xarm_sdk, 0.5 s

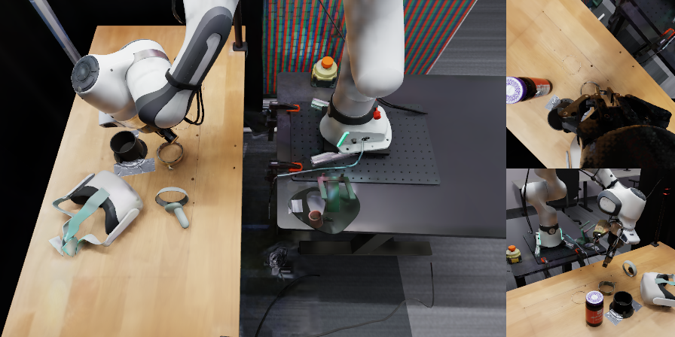R 503 121 136, -19 -24 -95, -76 65 -1, 24. Camera 237 600 904, 3 -45 -89, -100 -6 -1
arm.set_servo_cartesian([503.3, 120.6, 135.8, -179.5, -17.9, -130.6])
arm.set_gripper_position(230)

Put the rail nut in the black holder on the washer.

arm.set_servo_cartesian([585.1, 113.0, 130.2, -179.9, -15.9, -137.2])
arm.set_gripper_position(0)
